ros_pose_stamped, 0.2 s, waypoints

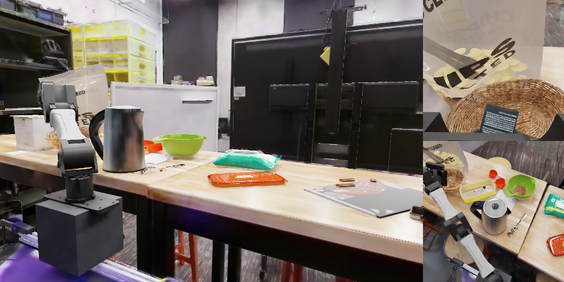R 400 574 113, 84 38 -39, 33 -93 -18, 44. Camera -469 -600 252, 88 45 -14, 46 -89 2
pose: {position: {x: 0.3997, y: 0.5739, z: 0.1127}, orientation: {x: -0.828, y: -0.092, z: -0.527, w: 0.168}}
gripper: {position: 0.0441}

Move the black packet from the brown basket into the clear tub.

pose: {position: {x: 0.3982, y: 0.5711, z: 0.1261}, orientation: {x: -0.829, y: -0.093, z: -0.526, w: 0.168}}
gripper: {position: 0.0380}
